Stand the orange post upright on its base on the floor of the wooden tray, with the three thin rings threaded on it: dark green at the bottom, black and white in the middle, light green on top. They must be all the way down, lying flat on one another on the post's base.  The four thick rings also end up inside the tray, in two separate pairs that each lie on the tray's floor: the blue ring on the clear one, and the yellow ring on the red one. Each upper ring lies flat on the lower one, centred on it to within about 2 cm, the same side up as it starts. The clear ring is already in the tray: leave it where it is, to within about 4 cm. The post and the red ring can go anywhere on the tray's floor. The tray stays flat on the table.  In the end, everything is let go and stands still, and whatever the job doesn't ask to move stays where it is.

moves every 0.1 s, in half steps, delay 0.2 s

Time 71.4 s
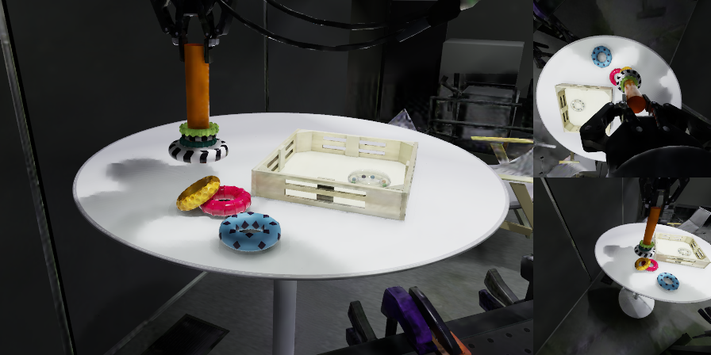C522 R473529444500600498404501528039e542431353

R573472545
R561474536
R564474539502500500490
R565476543
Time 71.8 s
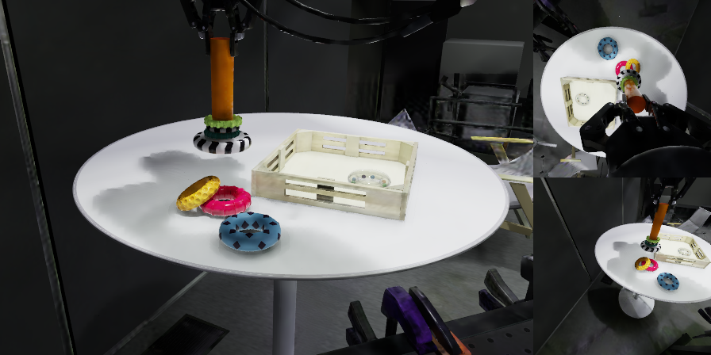C522 R483528451500600498404501528039e545430354

R572476551
R559478544502500499490
R560482548
R559486552
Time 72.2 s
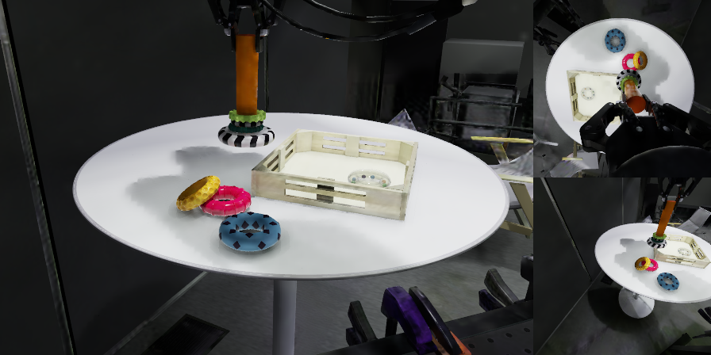C522 R493527457501600497404502527039e547430356

R565490562
R554492555
R557498562
R556502564504500499490
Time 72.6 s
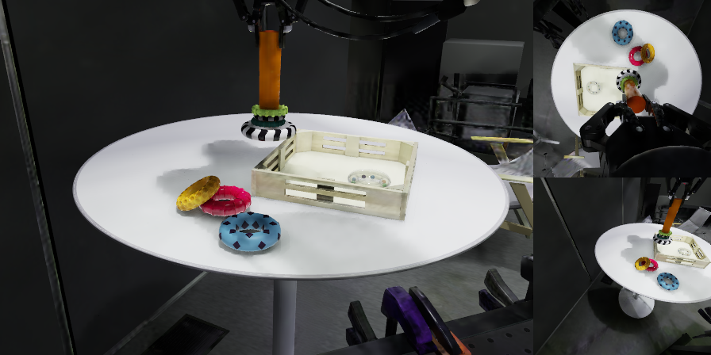C522 R504526464502600497404502527039e549431359

R561506571
R548504562
R549508566
R551512568
